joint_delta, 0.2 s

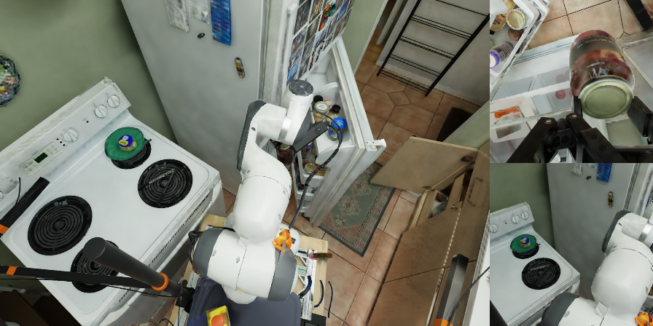R joints -6 -43 2 -147 5 113 -57, 368 -9 286, 14 4 -99, -77 64 -9, 52. Camera -249 -5 1138, 50 12 -86, 24 -97 0

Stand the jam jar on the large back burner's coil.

R515471528496504474526460
